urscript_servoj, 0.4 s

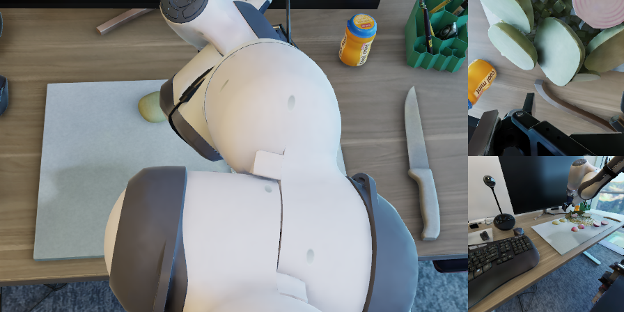R joints -11 60 8 -70 -54 151 33, 848 -105 89, 45 -34 -83, 6 93 -36, 89. Camera 152 -2 861, 54 -7 -84, -3 -100 6
servoj([-0.1880, 1.0523, 0.1376, -1.2204, -0.9512, 2.6312, 0.5823])
rq_move(0)

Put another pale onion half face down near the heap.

servoj([-0.1839, 1.1231, 0.1367, -1.1237, -0.9150, 2.6207, 0.5591])
